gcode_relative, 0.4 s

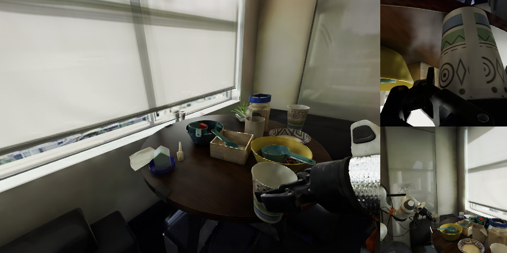R 456 241 73, 74 -19 -65, 27 96 2, 88. Camera 373 545 350, 69 -62 -38, -69 -72 -8

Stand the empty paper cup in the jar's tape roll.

G91 G1 X-0.4 Y-0.1 Z-0.4 A-0.1 B0.1 C-0.2 S83.1
